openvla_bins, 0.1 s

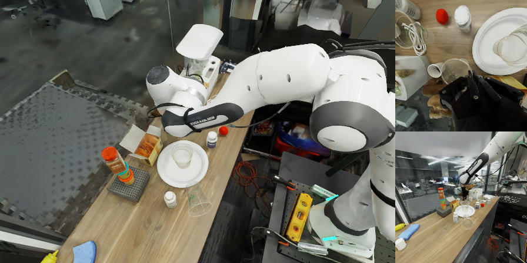R -88 -22 900, 7 40 91, -39 85 -34, 2. Camera 835, 0 -57 -82

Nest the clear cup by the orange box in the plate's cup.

128 128 128 128 128 128 8
